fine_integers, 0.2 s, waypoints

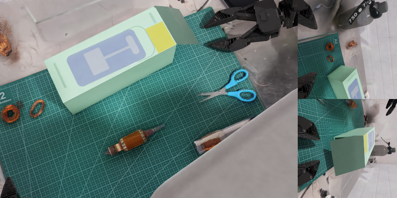R 441 -200 25, 16 94 -31, 99 -17 0, 46. L 266 341 184, 78 -21 -59, -27 -96 -1, 92. Camera 152 64 826, 23 -8 -97, -33 -94 0
44099,-20042,2532,-15771,-13334,-11530,4559,26598,34090,18356,26784,-3803,13645,9240

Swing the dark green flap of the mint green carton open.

46205,-18063,2105,-15601,-13017,-11876,4471,26598,34090,18356,26784,-3803,13645,9240
